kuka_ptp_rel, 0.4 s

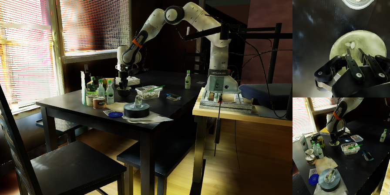R joints 6 50 -5 -95 5 146 -5, 672 12 38, 1 -1 -100, -7 100 -1, 25. Camera 9 1421 427, 31 -91 -27, -95 -32 0

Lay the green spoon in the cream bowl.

PTP_REL {A1 -0.58, A2 -10.81, A3 -0.01, A4 -7.63, A5 -1.04, A6 -3.08, A7 -4.50}
GRIP(38.5)
